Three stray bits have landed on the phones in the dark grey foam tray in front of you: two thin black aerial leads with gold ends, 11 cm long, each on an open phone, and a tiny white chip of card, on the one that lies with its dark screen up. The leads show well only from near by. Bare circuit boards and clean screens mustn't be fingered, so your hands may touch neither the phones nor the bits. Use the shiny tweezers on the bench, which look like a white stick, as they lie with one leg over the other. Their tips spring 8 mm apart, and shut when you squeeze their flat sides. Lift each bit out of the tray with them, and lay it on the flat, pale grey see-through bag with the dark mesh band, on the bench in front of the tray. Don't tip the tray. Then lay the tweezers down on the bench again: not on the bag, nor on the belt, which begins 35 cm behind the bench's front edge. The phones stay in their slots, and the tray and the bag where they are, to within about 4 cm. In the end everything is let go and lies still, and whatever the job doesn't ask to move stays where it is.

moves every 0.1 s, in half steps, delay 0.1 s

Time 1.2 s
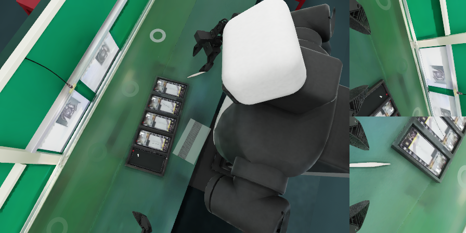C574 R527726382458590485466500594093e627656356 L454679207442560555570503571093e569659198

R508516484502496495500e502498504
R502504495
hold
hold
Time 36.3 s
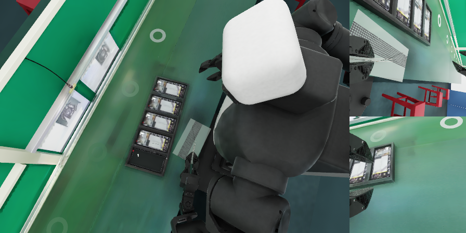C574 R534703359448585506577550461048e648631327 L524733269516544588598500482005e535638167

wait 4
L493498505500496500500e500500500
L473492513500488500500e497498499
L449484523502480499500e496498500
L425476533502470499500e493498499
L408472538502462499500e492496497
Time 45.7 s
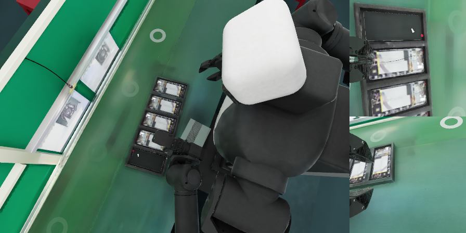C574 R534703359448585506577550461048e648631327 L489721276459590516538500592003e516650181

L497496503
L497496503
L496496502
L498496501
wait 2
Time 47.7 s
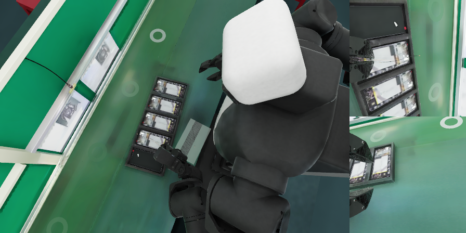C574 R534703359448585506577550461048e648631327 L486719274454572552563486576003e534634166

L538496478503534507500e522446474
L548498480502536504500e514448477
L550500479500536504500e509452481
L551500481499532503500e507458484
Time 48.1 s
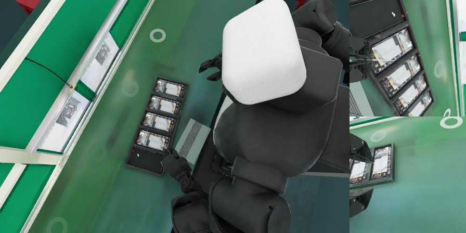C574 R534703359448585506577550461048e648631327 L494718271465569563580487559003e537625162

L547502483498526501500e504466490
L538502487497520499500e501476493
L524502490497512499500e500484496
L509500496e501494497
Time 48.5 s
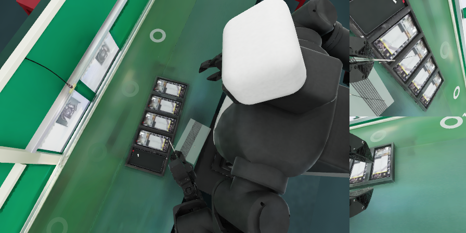C574 R534703359448585506577550461048e648631327 L502718269474570567588488546003e537620160

L504500498
hold
hold
L504502498
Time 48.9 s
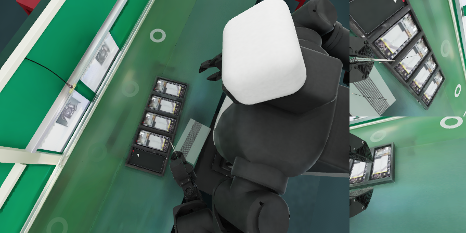C574 R534703359448585506577550461048e648631327 L502718269475570567588488546003e537619160

hold
L500504500502502499500e500502500
L489506500505504502500e501506502
L474512500509504507500e503514503
L470518500515508509500e505522507
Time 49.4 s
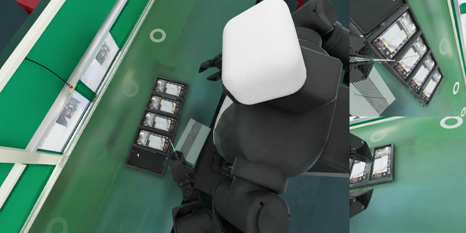C574 R534703359448585506577550461048e648631327 L500718269475566571590488543003e538621160

L473522498517514510500e506526508
L480526493516520513500e505530511
L494526490516526513500e503534514
L511528485515530511500e503536514
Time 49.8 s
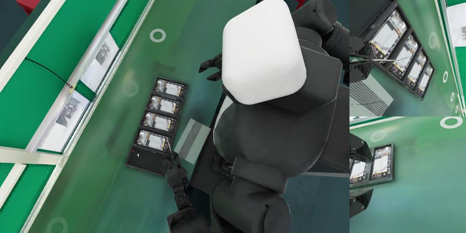C574 R534703359448585506577550461048e648631327 L497722270483554583596491526003e539626162

L527532480514534512500e501538517
L544534475511538511500e498538516
L555534471508540508500e496534517
L559532469504538505500e495530515
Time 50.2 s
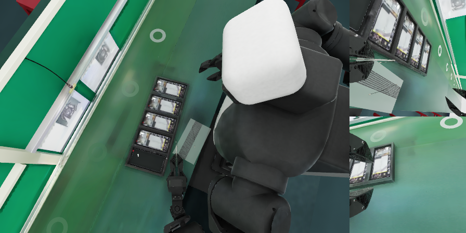C574 R534703359448585506577550461048e648631327 L507727265504545589600498496003e538633165

L553528472504532505500e495526515
L544522475503524503500e496520510
L527516482500514500500e499512507
L508506494e499504503
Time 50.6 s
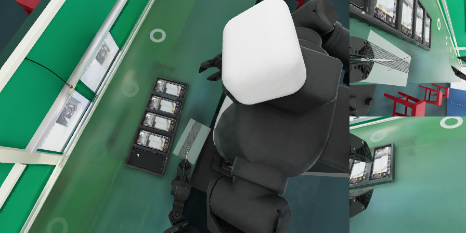C574 R534703359448585506577550461048e648631327 L516731260520544588598499478003e538637167

L500502500
hold
hold
hold
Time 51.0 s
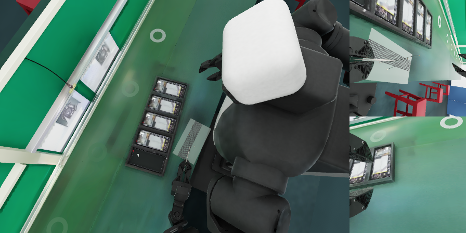C574 R534703359448585506577550461048e648631327 L516731260520544588597500478003e538638168

hold
L502504499
L500508500
L500510500
L500510500
L500510500
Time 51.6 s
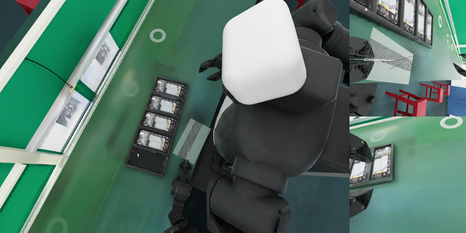C574 R534703359448585506577550461048e648631327 L516733260520544588597500477003e538639168

L500508500
L500508500
L500506500
L500506500
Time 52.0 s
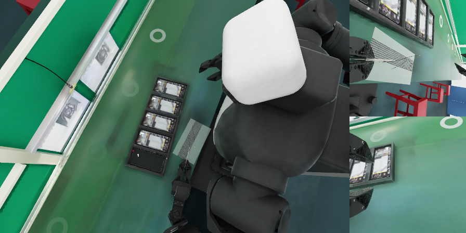C574 R534703359448585506577550461048e648631327 L516734260520544588597500478003e539641169

L500508500
L502510499
L502510499
L501510497
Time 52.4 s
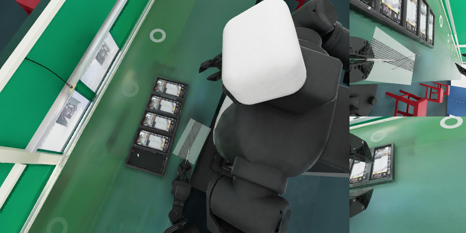C574 R534703359448585506577550461048e648631327 L516735261520543588597500477003e539642170

L501512497
L501510497
L499504498
hold
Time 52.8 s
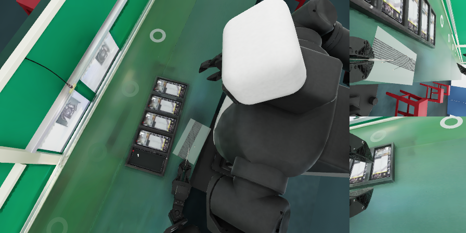C574 R534703359448585506577550461048e648631327 L516737261520543588597500477003e539643171

hold
L500502500500500500516
L500502500500500500516
L502500499500500500512
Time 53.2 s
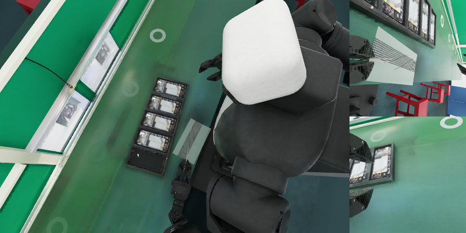C574 R534703359448585506577550461048e648631327 L516737260520544588597500478014e539643171

hold
hold
hold
hold
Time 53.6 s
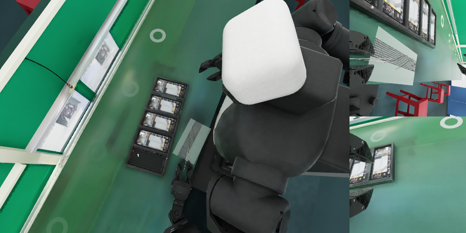C574 R534703359448585506577550461048e648631327 L516737260520544588597500477018e539643171

hold
L500500500500500500489
L498500501500500500489
L498500501500500500493
hold
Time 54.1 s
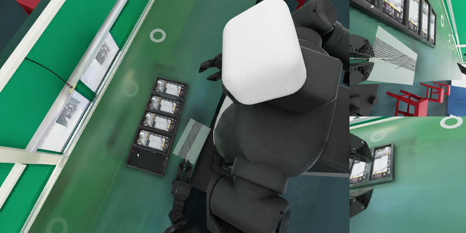C574 R534703359448585506577550461048e648631327 L516737260520544588597500477006e539643171

hold
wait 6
L500490500
L500480500
L500478500
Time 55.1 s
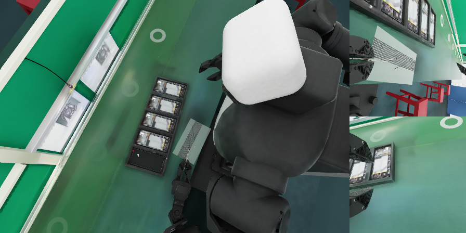C574 R534703359448585506577550461048e648631327 L516735261521543588597500477006e538641170

L499480498
L499488498
hold
hold
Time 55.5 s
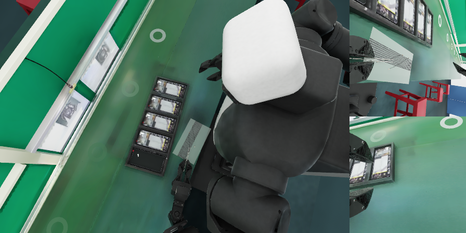C574 R534703359448585506577550461048e648631327 L516733261521543588597500477006e538639168

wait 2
L496498502e504498498
L483488507496496502500e514494497
L467472509494494500500e527486493
L457456507494494500500e537482491
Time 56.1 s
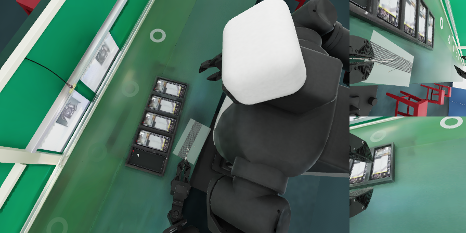C574 R534703359448585506577550461048e648631327 L513731261519546587598499479006e541637167

L447446498490490502500e544476491
L450442488488490503500e545470488
L457442481488494503500e541470490
L469454478488496503500e532474493
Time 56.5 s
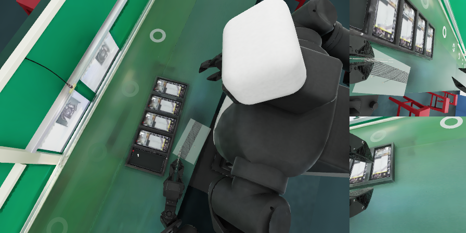C574 R534703359448585506577550461048e648631327 L504720259514554583599497485006e548633166

L481470484493496503500e522480495
L495486493e510492498
hold
hold
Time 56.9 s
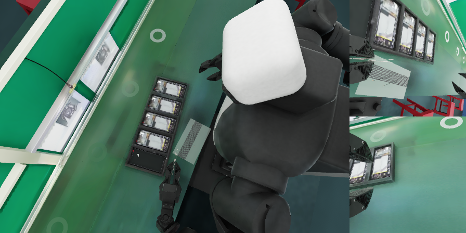C574 R534703359448585506577550461048e648631327 L501716257512557582599498487006e551630165

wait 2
L489502505499498498500e487502499
L455502516497494497500e454502493
L416502528495488498500e413498488
L392506527487486499500e381486489
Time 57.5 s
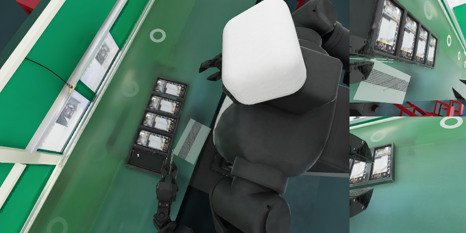C574 R534703359448585506577550461048e648631327 L492717260508558581600496493006e542629164

L385520511475484497500e363468494
L384524487465484499500e360450502
L394524457458486502500e373434507
L405516438455488506500e395428513
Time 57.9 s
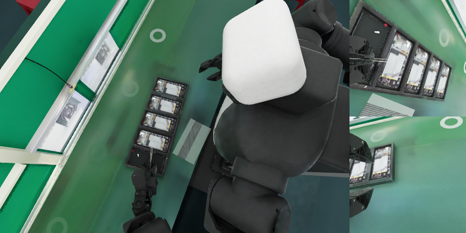C574 R534703359448585506577550461048e648631327 L468722257498576565599494509006e518621163

L425508434462490507500e424436514
L455500454476494505500e456456509
L485500478490498502500e484482504
L498500496
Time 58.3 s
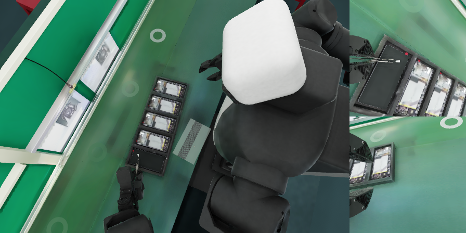C574 R534703359448585506577550461048e648631327 L458723247493586550599500515006e506612165

hold
hold
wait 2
L499502503
L500504506
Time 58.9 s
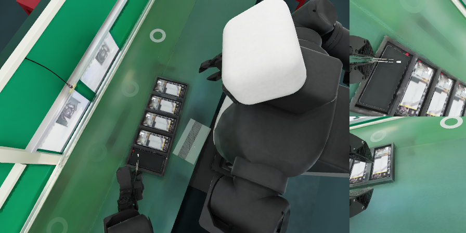C574 R534703359448585506577550461048e648631327 L457723247492587549599500515006e506612165

L501504508
L499502509
L499504509
L499504509
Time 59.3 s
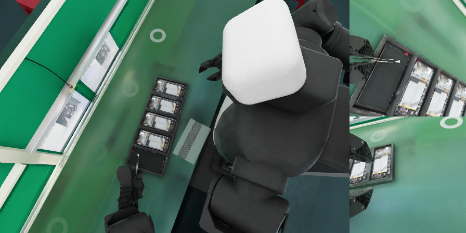C574 R534703359448585506577550461048e648631327 L458724248492587550599500515006e508616165

L501504508
L499502509
L501504508
L499504509
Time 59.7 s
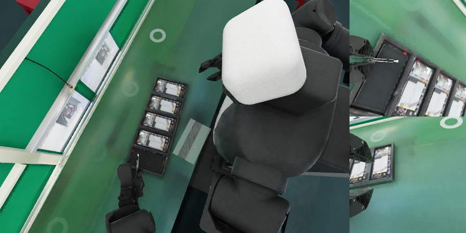C574 R534703359448585506577550461048e648631327 L458725250492586550599500515006e508619166

L500502504
hold
hold
hold
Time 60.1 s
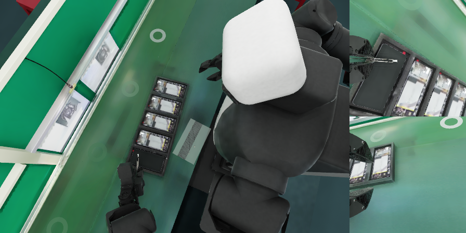C574 R534703359448585506577550461048e648631327 L457725250492586550599500515006e509620166

L499502503
L501504502
L501506502
L500508500
L499508498
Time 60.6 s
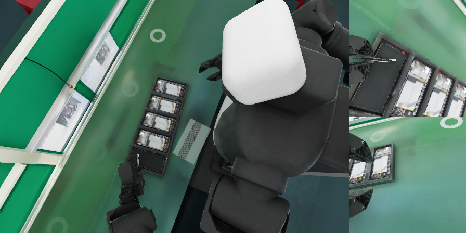C574 R534703359448585506577550461048e648631327 L458726251493586550599500515006e509621166

L498508496
L497506499
L497504499
hold
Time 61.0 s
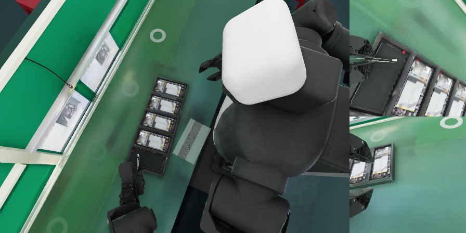C574 R534703359448585506577550461048e648631327 L458726251493586550599500515006e509622166

L498502496
L498502496
hold
hold
L500496500
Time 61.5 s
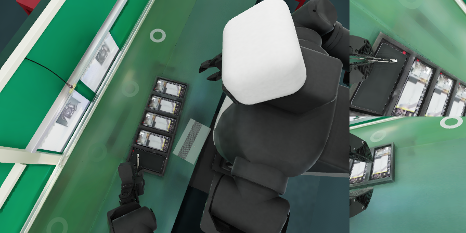C574 R534703359448585506577550461048e648631327 L458727251493586550599500515006e509622166

L500492500
L498494501
L499496503
L501502502
L499504503
